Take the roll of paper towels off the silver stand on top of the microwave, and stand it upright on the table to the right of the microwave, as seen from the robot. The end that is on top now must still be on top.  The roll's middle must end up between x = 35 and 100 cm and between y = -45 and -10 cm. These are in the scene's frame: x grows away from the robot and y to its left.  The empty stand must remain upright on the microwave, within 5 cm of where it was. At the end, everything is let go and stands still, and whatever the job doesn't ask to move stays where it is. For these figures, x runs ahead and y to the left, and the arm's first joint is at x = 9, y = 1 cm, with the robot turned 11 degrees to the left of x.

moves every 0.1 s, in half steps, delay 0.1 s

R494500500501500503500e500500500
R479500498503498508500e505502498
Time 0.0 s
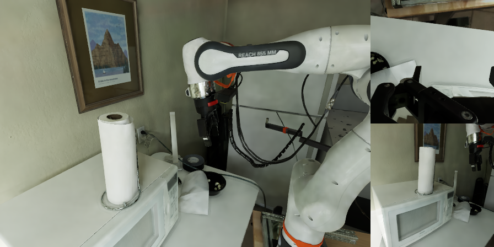C521 R525582410521597489460498408088e615519362

R455498495506494517500e510502497
R424496490510490530500e517504494
R398490480515486540500e524508492
R381480469517484550500e534510490
R370466458518482558500e544514487
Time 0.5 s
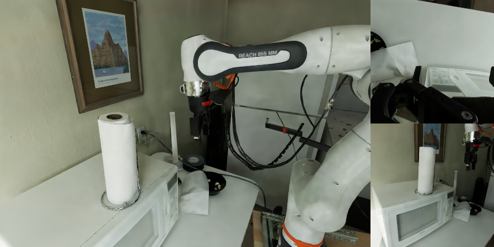C521 R510580410506600496465499406088e616519362

R366450448520480566500e553518486
R367434440518480569500e557520486
R372418431519480574500e559522486
R383404425517482573500e561522487
R396394419517482573500e560524489
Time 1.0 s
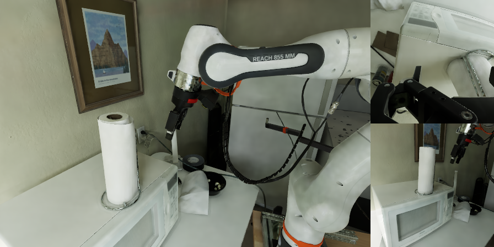C521 R480565399458591508478499402088e622521360

R414388417513482572500e557524490
R431388418512484569500e554524493
R451392423510486562500e552524494
R467402429509488555500e546522497
R481414439505488547500e539520498
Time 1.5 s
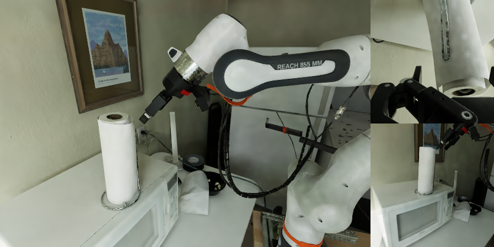C521 R467546386427568510487500401088e629524359

R492432450503492537500e533516498
R500456466503494527500e526514499
R504478478502496516500e519510501
R505492487502496507500
R505498491
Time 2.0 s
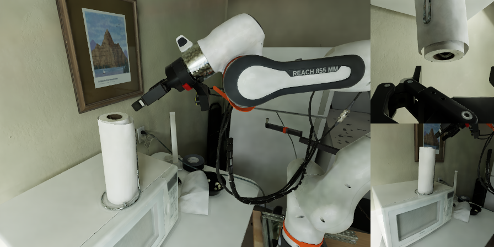C521 R465537381417555509489500401088e632526359

R503500493
R505500493
R505500493
R505500493
R504500495
hold
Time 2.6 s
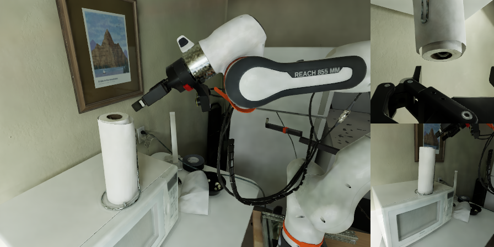C521 R466537380417555508490500400088e633526359

hold
hold
hold
hold
hold
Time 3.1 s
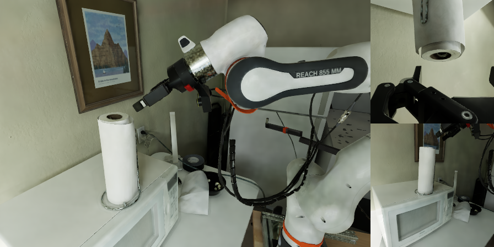C521 R466537380416554508491500400088e632526360

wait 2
R476508506e478488502
R428532519500502500500e432466510
R383558530500504500500e385450515
R373566534e371448518
R399550529e394460515
R434522522
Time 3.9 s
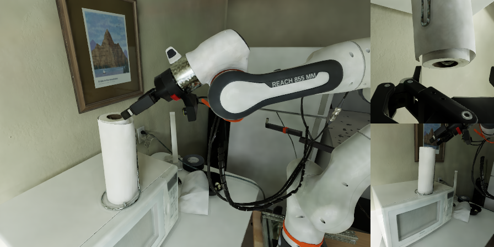C521 R452547382416554508490499400088e623522361

R464496516
R483482511
R492482510
R494486510
R494492510
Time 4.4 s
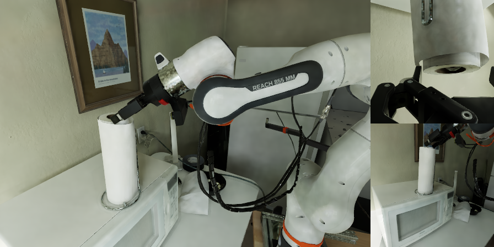C521 R450546383416553508490499401088e617519362

R495500507
R497504503
R498506499
R499504497
hold
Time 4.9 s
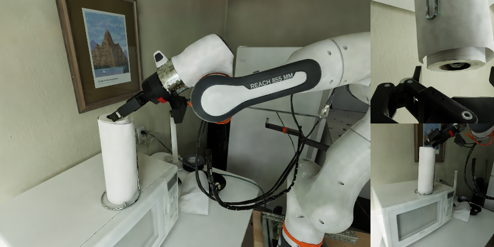C521 R449546384416554509489500401088e616519362

hold
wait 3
R491514501
R482526502
R475536503
R477528504
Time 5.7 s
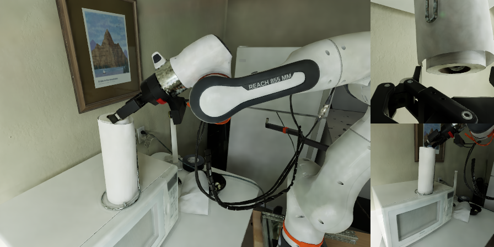C521 R448548384417556509490500401088e615519362

R477524504
R480518503
R480514501500502506500
R482514502500502506500
R482514502500502506500
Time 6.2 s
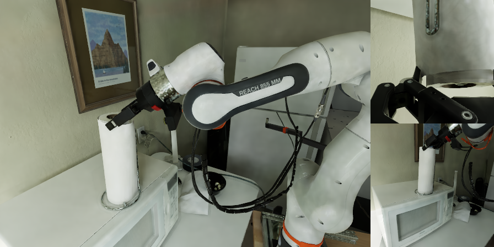C521 R445553385418556509489500401088e611518363

R482514502500502506500
R485514501498502506500
R487510499498502506500
R492504499498502506500
R494500498498502506500
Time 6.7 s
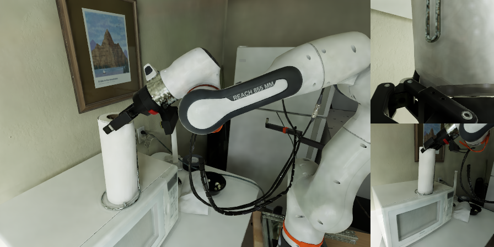C521 R443555385418556509489500401088e608517363

R496496499500502506500
R496496499500502506500
R496496499500502506500
hold
hold
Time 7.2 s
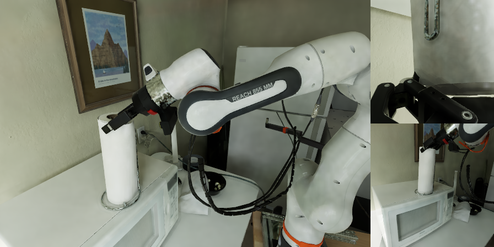C521 R442554385417555509489500401088e608517363

R502504501
R504504501
R504502501
hold
hold
